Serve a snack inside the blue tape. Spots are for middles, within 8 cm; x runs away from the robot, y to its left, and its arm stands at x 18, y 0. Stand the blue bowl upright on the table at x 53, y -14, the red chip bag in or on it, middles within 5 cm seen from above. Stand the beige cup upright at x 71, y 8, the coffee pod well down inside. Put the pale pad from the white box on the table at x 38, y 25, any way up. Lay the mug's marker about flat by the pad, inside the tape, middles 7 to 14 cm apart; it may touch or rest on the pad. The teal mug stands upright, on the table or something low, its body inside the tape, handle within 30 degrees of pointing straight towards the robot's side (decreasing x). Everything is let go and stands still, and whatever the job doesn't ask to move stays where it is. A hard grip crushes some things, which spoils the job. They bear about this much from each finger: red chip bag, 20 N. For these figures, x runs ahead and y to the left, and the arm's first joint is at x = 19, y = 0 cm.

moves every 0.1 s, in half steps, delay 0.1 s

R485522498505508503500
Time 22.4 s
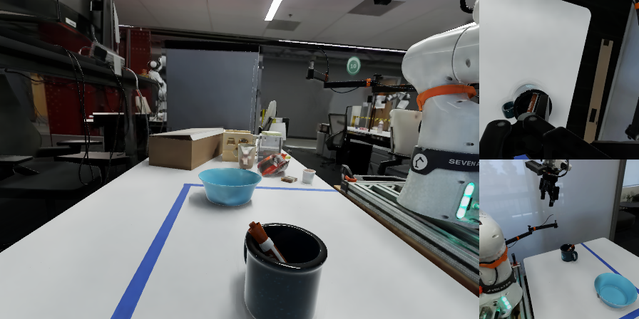C512 R546463322520595476525472407089e643390384

R470544495510514506500
R446580492519528512460
R429610493526538514460
R419632497529546518460
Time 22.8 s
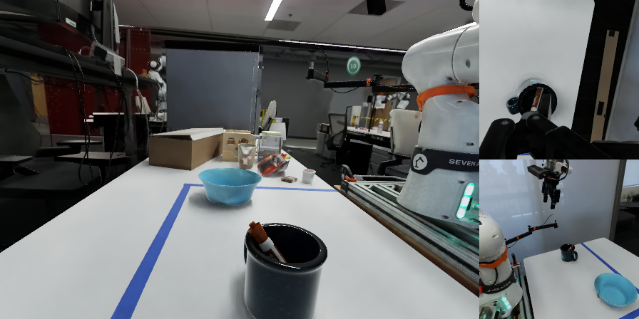C512 R541471319514597479516477404075e640389381

R415642501530550519460
R412646504528552523460
R414646505527552524470
R416650506526552526480
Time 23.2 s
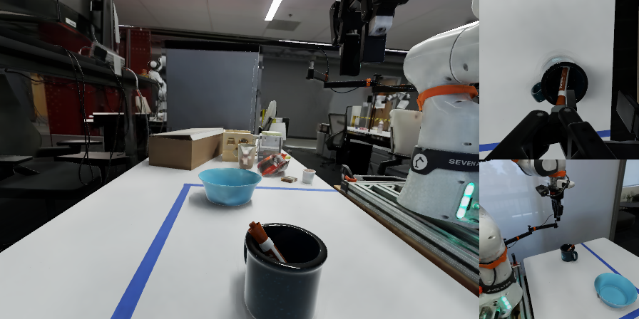C512 R529493318499600492493492401034e630386373

R416654506523552527490
R423648506519550526500
R430640503513546525500
R446612499506536520500
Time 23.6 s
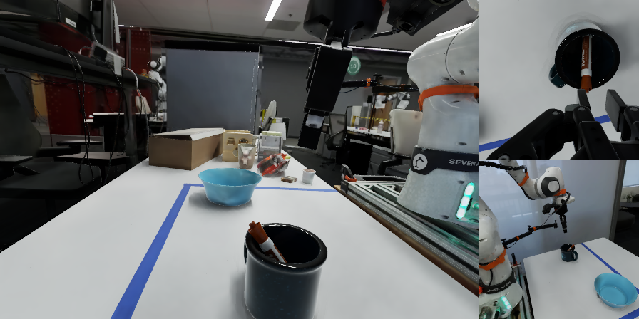C512 R517514320484598507469502405024e614385366

R457586497502528515500
R473550495499518509500
R478520493499512506500
R481500493498506503500
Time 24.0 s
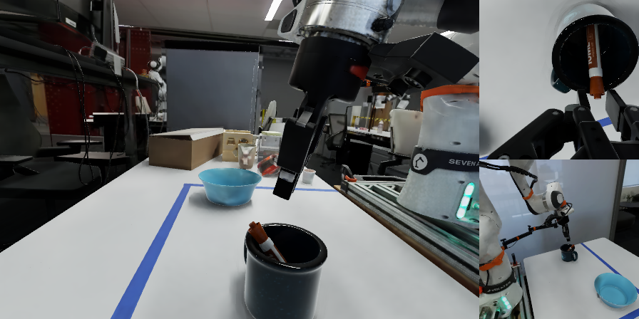C512 R514526321480597510459501409024e601386365

R483492494
R486492496
R488494497
R491496499
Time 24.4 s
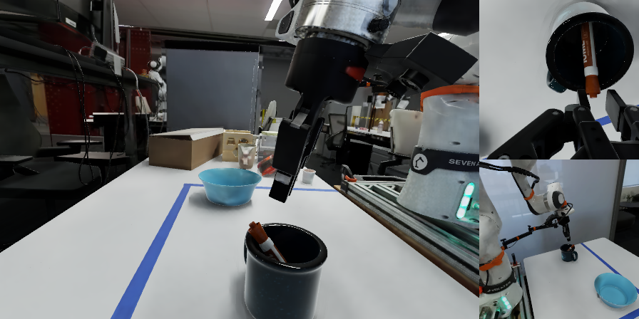C512 R513525320479597510458500409024e599386365

R494498501
hold
hold
hold
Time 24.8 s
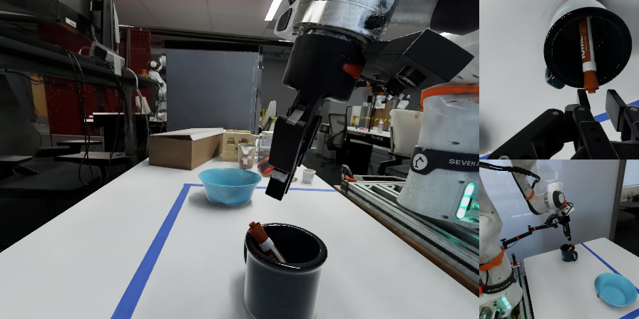C512 R512525320479597510457500410024e599386365

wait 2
R501522498500492500500
R499544497500486500500
R500560496500484500500
R503570495497484498500
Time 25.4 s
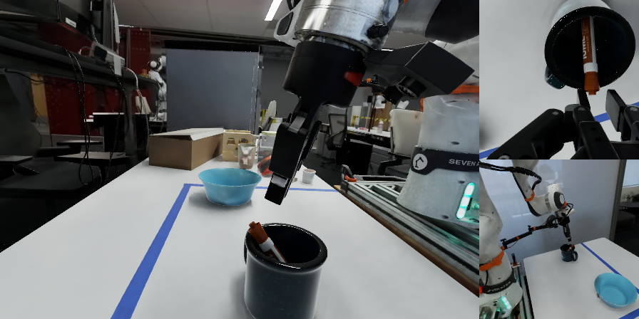C512 R512528320477597511463501407024e595387365

R501568494495490497500
R499562494495496497500
R496552495
R497546493
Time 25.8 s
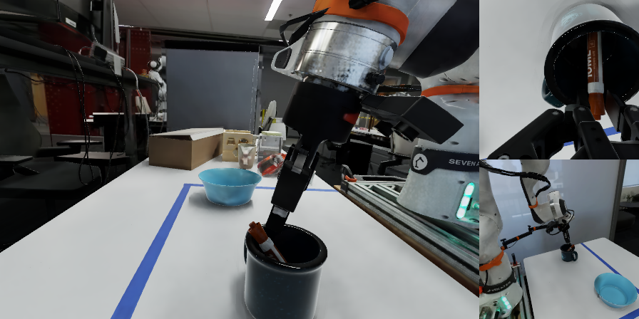C512 R513537320477597509466501406024e585390367

R498540492
R498538492
R500538493
R500538496
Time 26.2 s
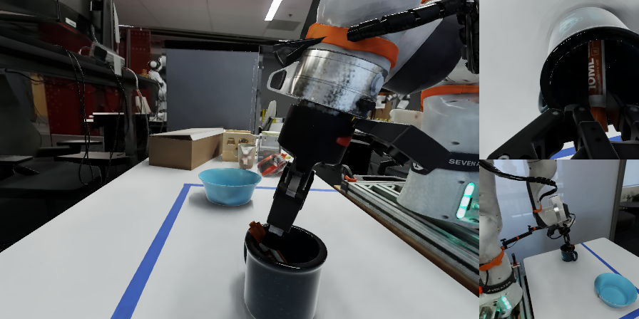C512 R512543320477597509466500406024e579393368

R501528494
R501518494
R501508494
R500504496
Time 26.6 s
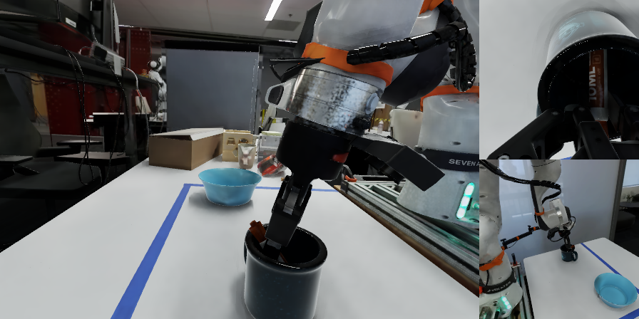C512 R512546320478597508466500406024e575395368

hold
hold
hold
hold
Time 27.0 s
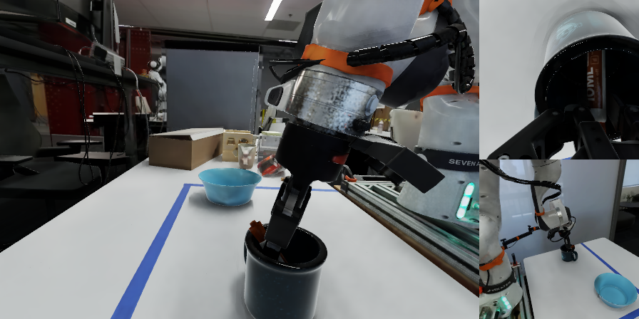C512 R512546319478597508466500406024e575395368

R502500501500500500475
R502498501500500500475
R502498501500500500479
R502498501500500500483
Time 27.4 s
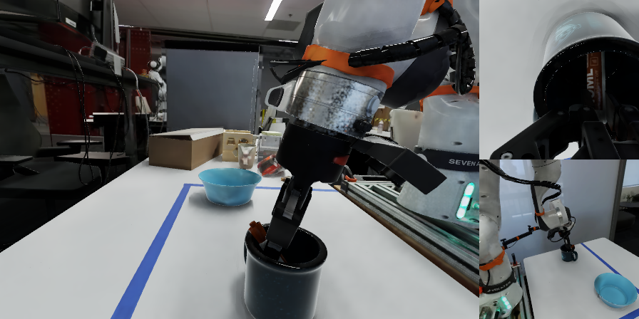C512 R512547319478597508466500406017e575395367

R502498501500500500483
R502498501500500500483
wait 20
R496480502
R490458505
R481426507
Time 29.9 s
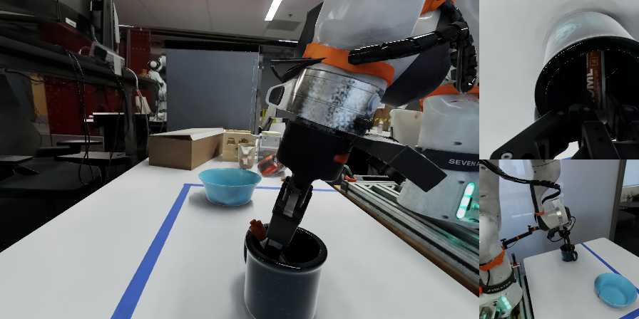C512 R512545319478597507465499406017e578394367

R474402512
R475378517505496503490
R479364522508496503490
R500370526508494498490
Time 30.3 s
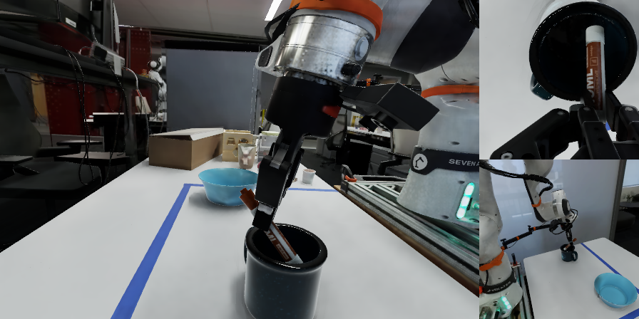C512 R507530319479598505464497407017e590389367

R522378525506492494490
R560442526503490481490
R591500524499488468490
R617552524495488459490
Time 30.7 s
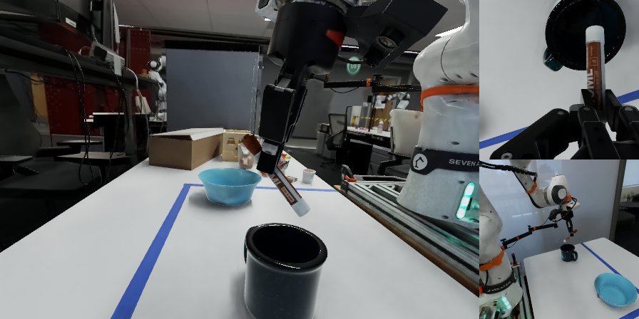C512 R512517322485599505466500406017e605385365

R627582523492488452490
R629588524489486450490
R628586521487486449490
R626582518485486448490
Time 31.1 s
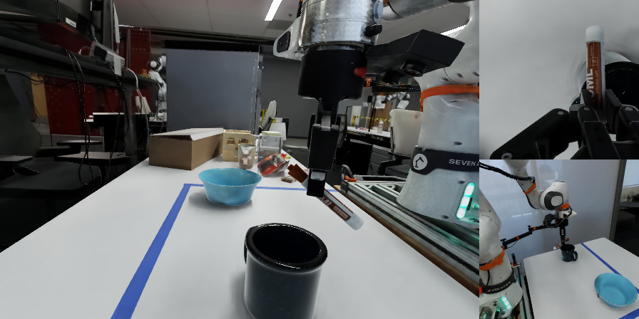C512 R532529327507600501470503405017e606385365

R624578517485486448490
R627576516483488449490
R629574517483488449490
R615574513483488452490
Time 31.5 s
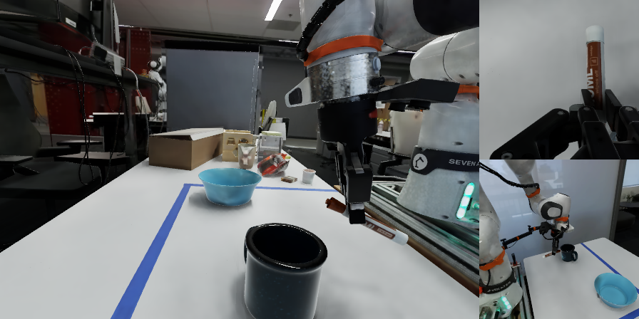C512 R550540332529595495475503403017e600386366

R598576510484488454490
R568580500487492468490
R545586493491496478490
R522576488492498486490
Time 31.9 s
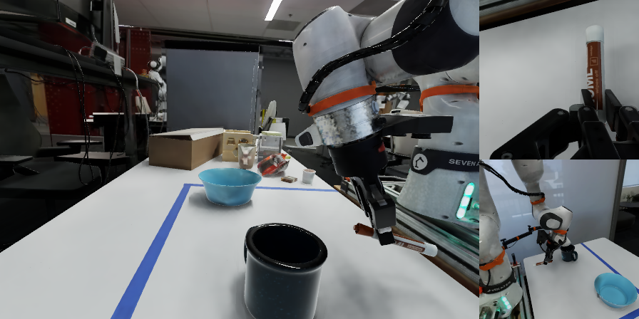C512 R563551336544590492478502402017e588389367

R511564486494496491490
R501552487495496492490
R495544485496496495490
R490532486498494496490
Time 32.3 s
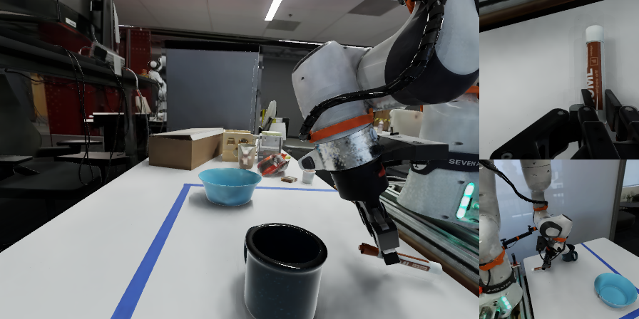C512 R566558336546588490477501403017e579393367

R490524486498494496490
R491516487498494496490
R490514489498494496490
R492512490498494496490
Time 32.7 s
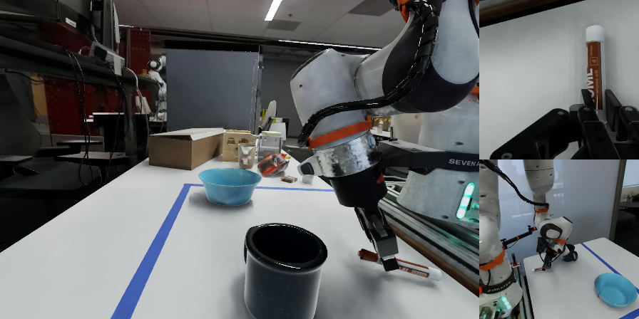C512 R565559335546588490477500403017e576394367

R492512490498494496490
R494512491499494494523
R497508493500496496523
R500504496500498496522
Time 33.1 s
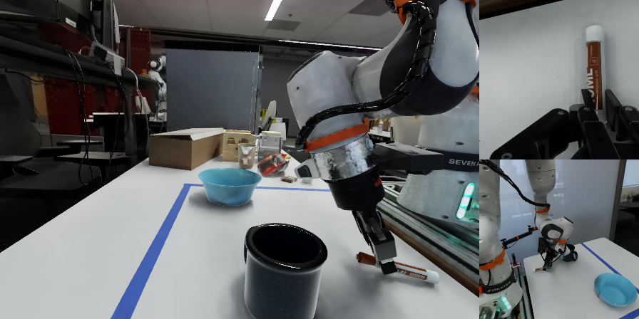C512 R564561334547588490480500402026e574396367

R503500499499500497513
R503496502
R503494502
R501494503
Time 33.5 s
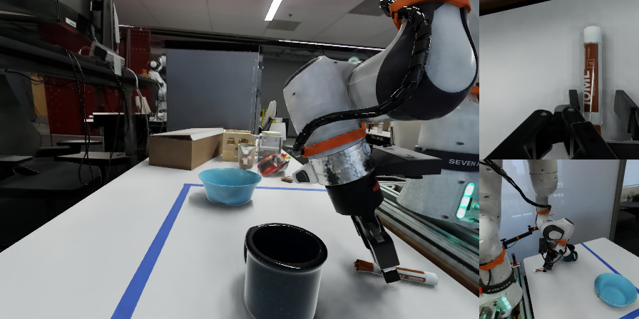C512 R564561334548587490480500402040e572397367

R501494503
R499494502
R499494502
R499494502
R499494502
R501496503
R501496503
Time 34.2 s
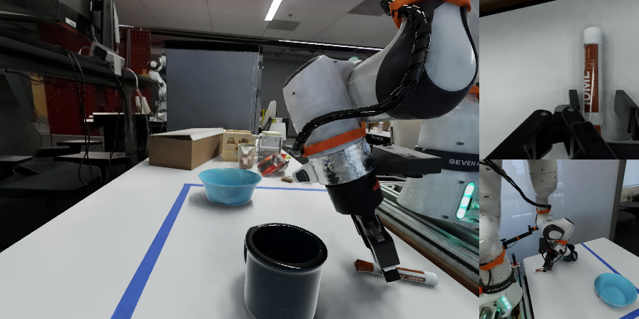C512 R564561334548587490480500402040e572396367

R503498502
R503500502
R504500500
R504500500
R504500500
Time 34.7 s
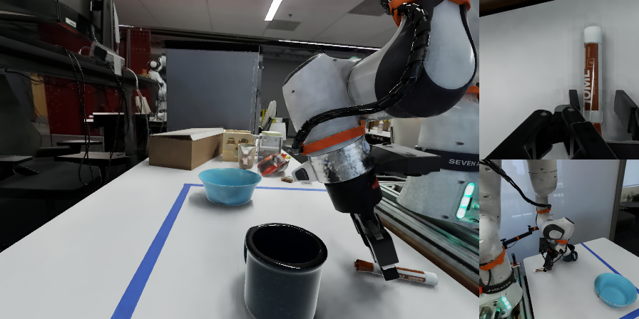C512 R564561334548587490480500402040e573396367

hold
hold
hold
hold
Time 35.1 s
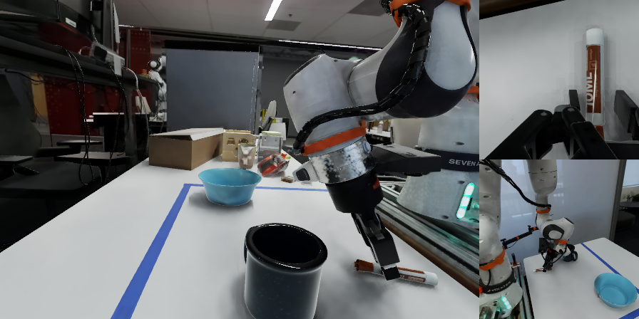C512 R564561334548587490480500402040e573396367

hold
hold
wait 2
R493476500
R486450500
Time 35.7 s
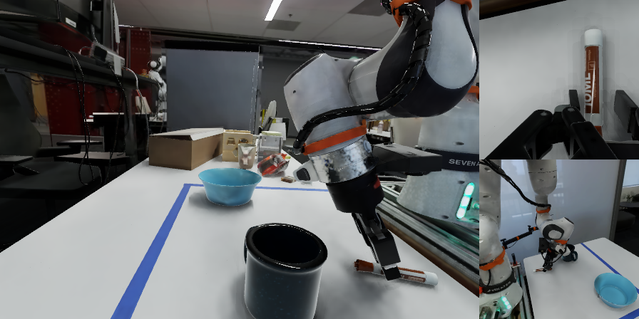C512 R564560334548587490480500402040e575395367

R474428493495484508500
R462414486489470517500
R453412477484454525500
R450414471482442529500
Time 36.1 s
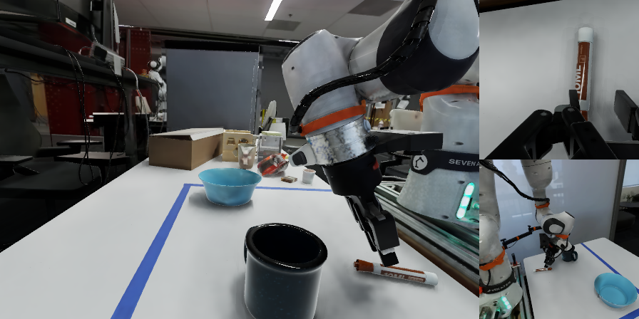C512 R559551332543590490491493401040e584391367

R450420471483436532500
R452426467483432532500
R451434465485430531500
R450440464488430530500
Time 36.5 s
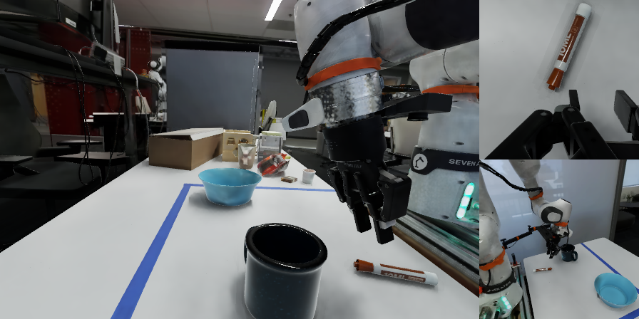C512 R550540327530595493526485405040e598387365

R439446457491428530500
R425452450493426531500
R415462444494424532500
R411474439494424532500
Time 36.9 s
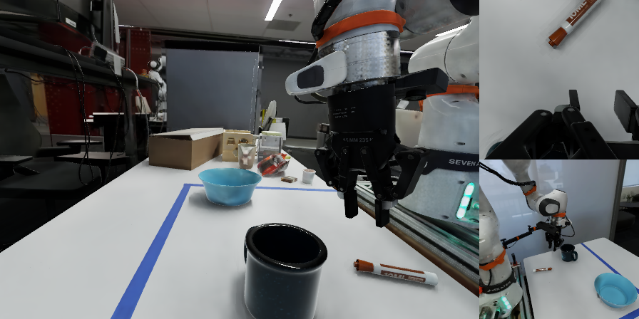C512 R542533322517599497560487421040e605385365

R416480442496428528500
R421484446498432525500
R433486453500446519500
R444490458501458513500
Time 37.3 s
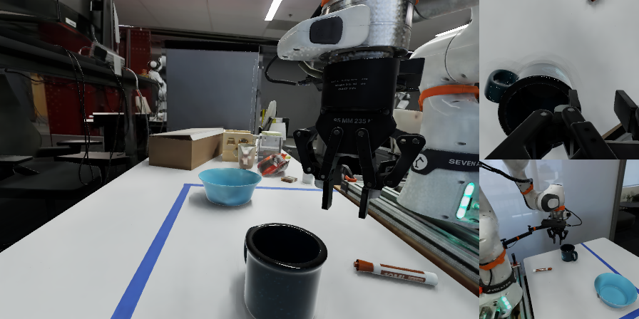C512 R532528317503600500584497445040e605385364

R460496466500474507500
R471502470498484503500
R480506476497490501500
R482508477497494501500
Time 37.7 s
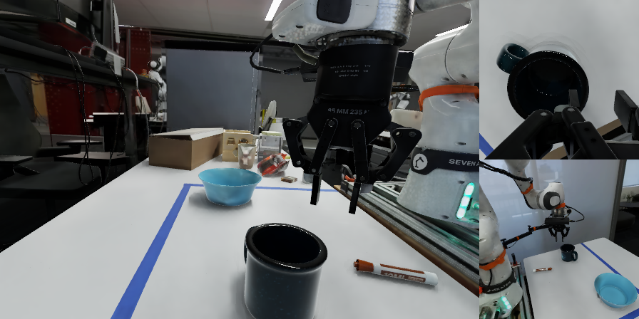C512 R529527316500600501588500453040e604386364

R483508478
R483508478
R485508479
R490506486
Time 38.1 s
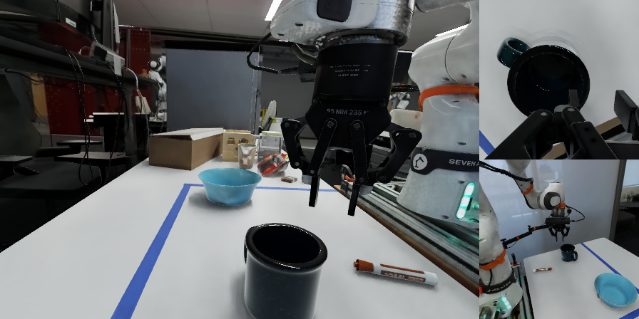C512 R528527314500600500589500455040e603386364

R493504493
R497502498
hold
hold
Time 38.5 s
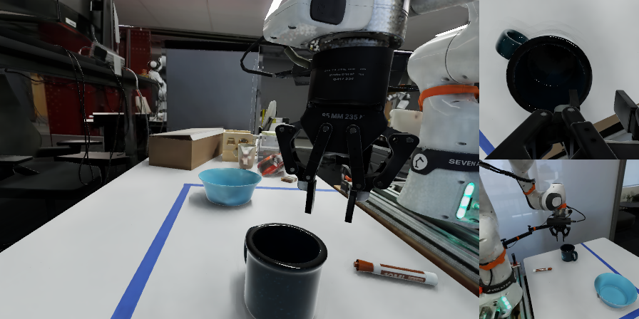C512 R527528312501600499590499456040e600386364

R503496502
R503496502
R502496504
R501496506
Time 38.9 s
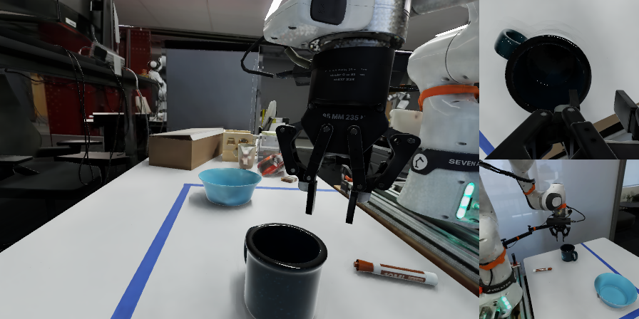C512 R527528312501600499589499455040e600386364

R501496506
R501496506
R501496506
R501496506
R502498504
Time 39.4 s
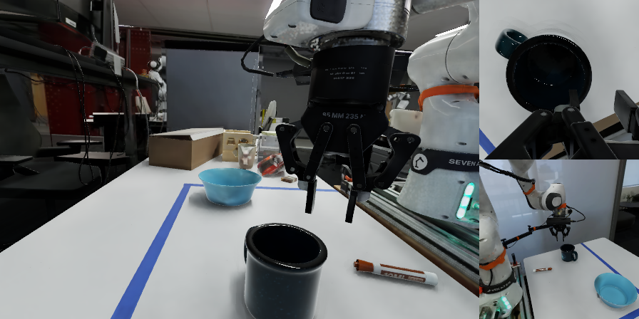C512 R526528312500600499589500455040e600386364

R504500505
R504502505
R504502505
R503502502
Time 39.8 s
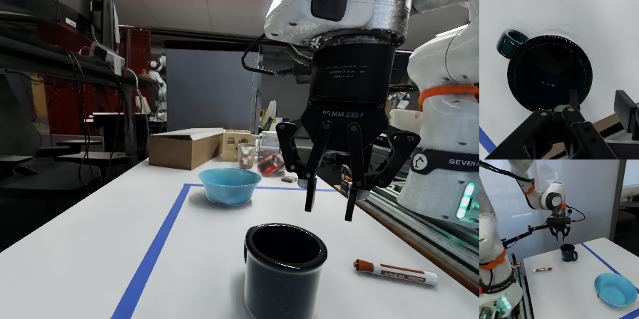C512 R527528313500600500589500455040e601386364

hold
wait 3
R498522499
R498546499
R499568497
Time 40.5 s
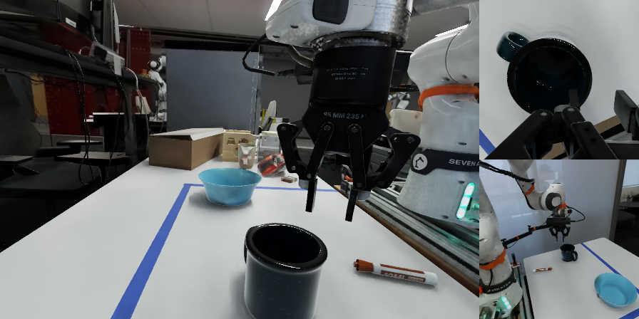C512 R527529313499600501589501455040e599387364

R499586494
R496586491
R495582490496500495500
R494566487496500495500
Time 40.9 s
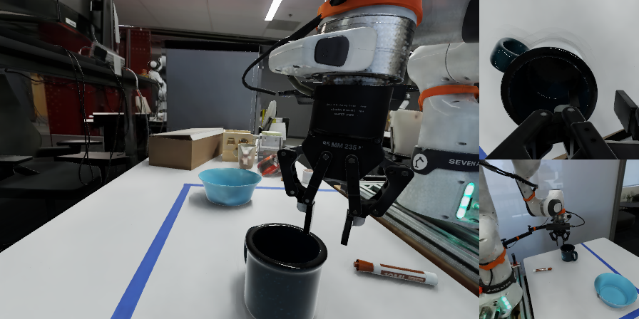C512 R528538315498600502590502456040e591388364

R493554484
R491536480
R489522479
R488514481
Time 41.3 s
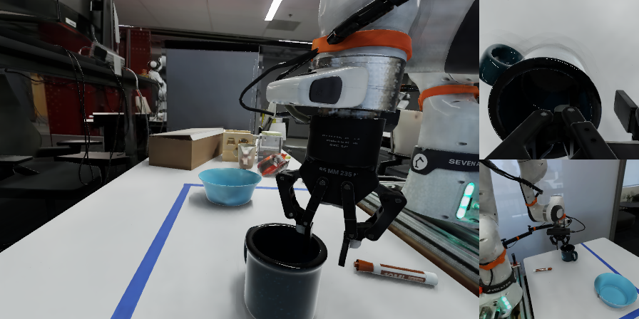C512 R528544315500600502590501456040e585390364

R487510483
R489510484
R489512484
R491512487497502498460
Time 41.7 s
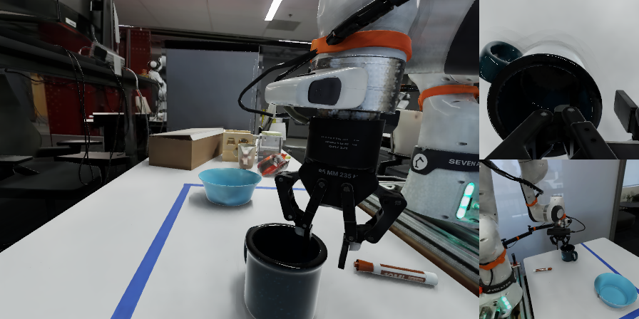C512 R527544314499600501590501456040e584391363

R494510491498502499460
R496508495498500499464
R499502497500500500474
R501500498500500500485
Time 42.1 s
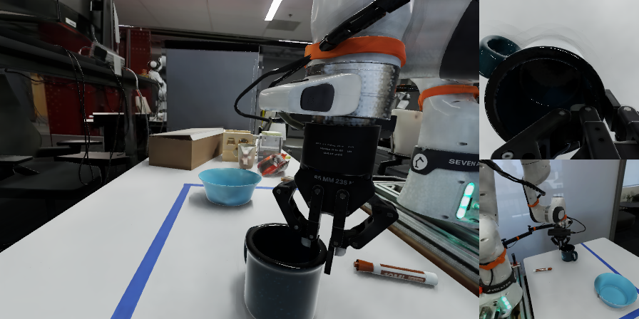C512 R526545313500600500589500455013e582392363

R502498501500500500487
R502498501500500500487
R502498501500500500487
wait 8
R501484498500504500490
R499470497500508500490
R495466490500532500490
R489466484502554501490
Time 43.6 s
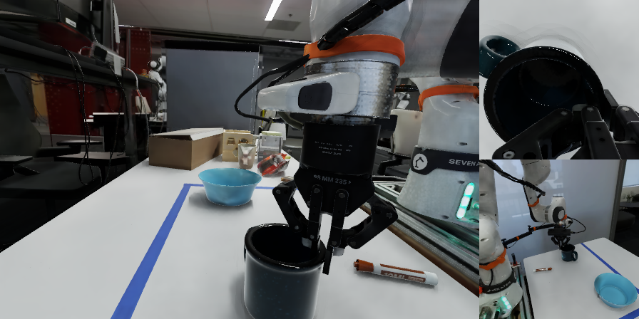C512 R526545312501600499587499451012e582392363

R481468481502568501490
R476470478502576501490
R471474482503580499490
R467476484503582499490
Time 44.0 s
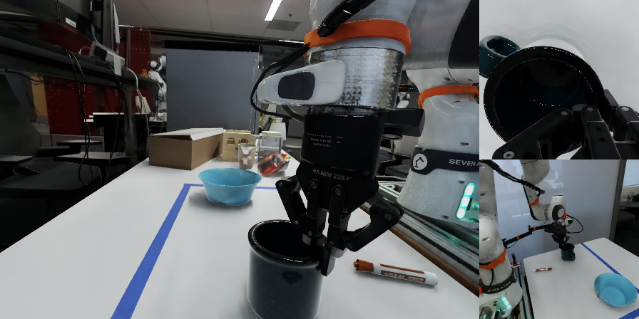C512 R525543309500600499564499423012e583392362

R464480487503582499490
R464486487503582499490
R463490488502582497490
R463494491502582497490
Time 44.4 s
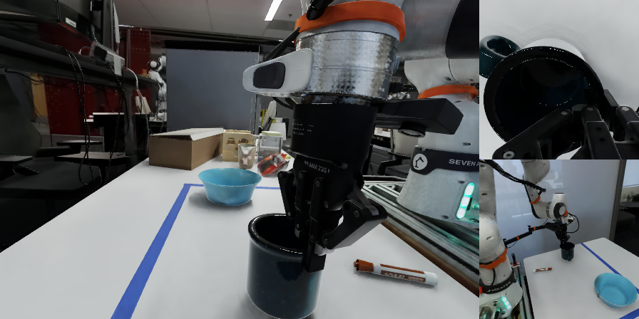C512 R520541307499600499528500404012e582392361

R461496494502582497490
R462496497502582497490
R464496501500582496490
R465498504500582496490
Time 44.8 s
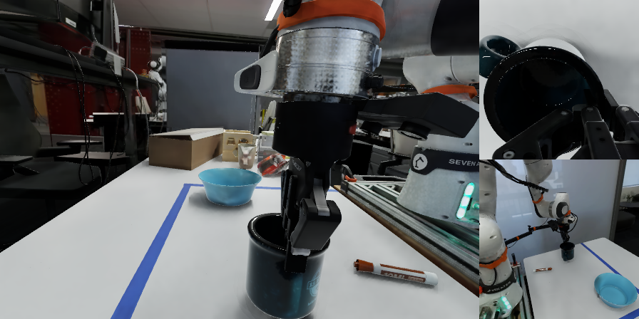C512 R515541307498600499487499401012e580393360

R465498506500582496490
R468498510502582497490
R469498511503578495490
R473498514503576495490
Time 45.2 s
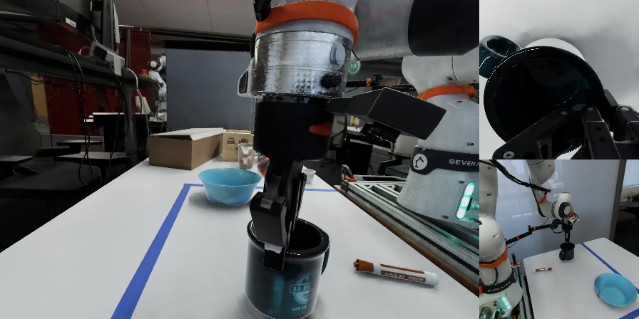C512 R511542309498600499449498414012e579394359

R480504509501554494490
R488510504500534496490
R494516501500518496490
R496520500502510497490
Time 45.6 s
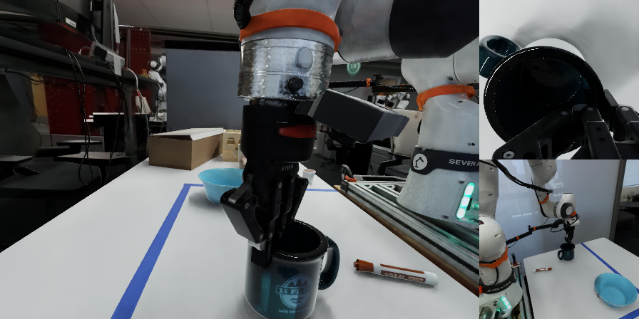C512 R509543310499600500432499427012e577395358

R495514497501506498490
R492508495
R490502496
R489498498
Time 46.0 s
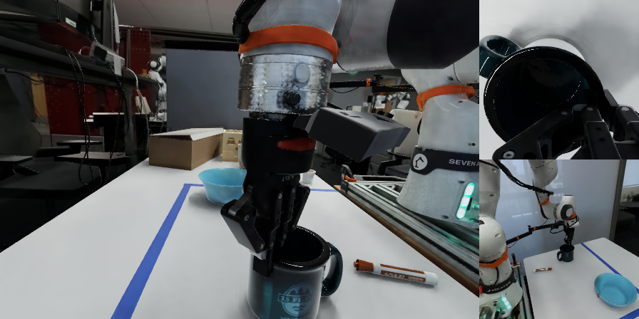C512 R509545310500600500431500428012e576396357

R489498498
R489498498
R492498497500502500527
R496500500500502500527
R498500499501500498527
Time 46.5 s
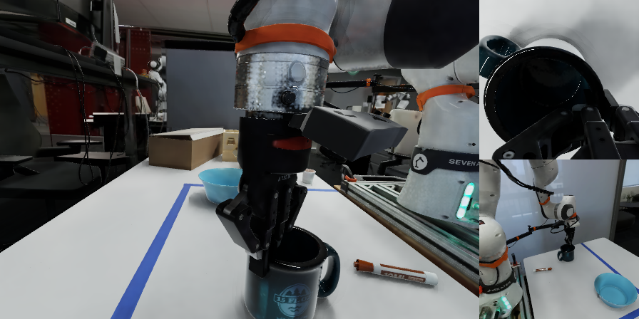C512 R508545310499600500430499429022e575397357

R503502502501500498517
R508504503502500497507
R508506505
R507504504
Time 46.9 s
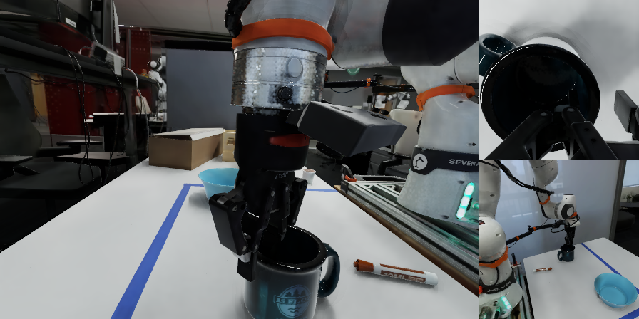C512 R508545310499600500430500429039e575397357

R505504503
hold
hold
hold
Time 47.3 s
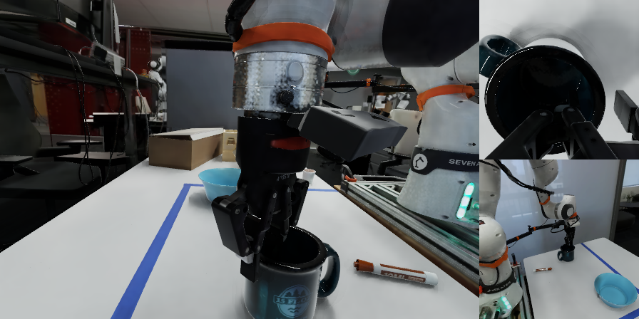C512 R508545310501600501429501429039e576396357

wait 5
R500476500
R500452500
R499416521499502502500
R498384544
R498404598499504502500
R499434648499506502500
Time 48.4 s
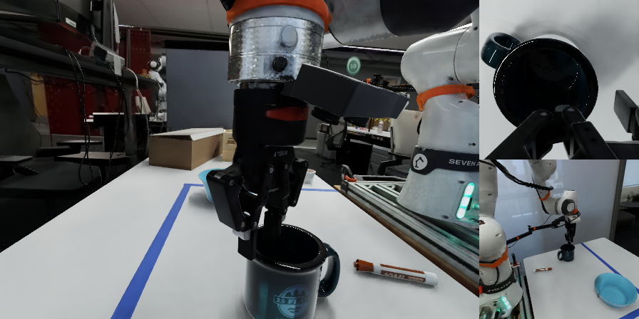C512 R506534312501600500427501432039e581393360

R503472686499508502516
R507498700499508502516
R510506698499508502513
R508504687498508503500
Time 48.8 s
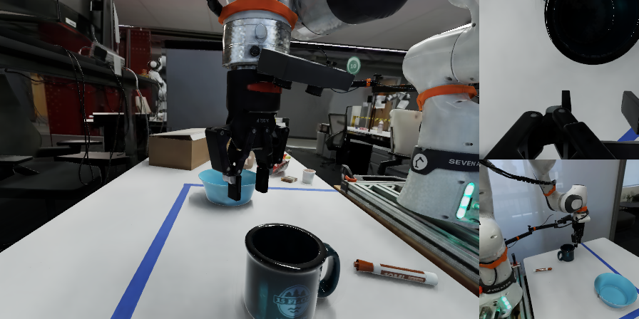C512 R504532340503600501422503437056e587389368

R517502680499508506500
R524500676499508506500
R540500674497508508500
R553500671497506508500
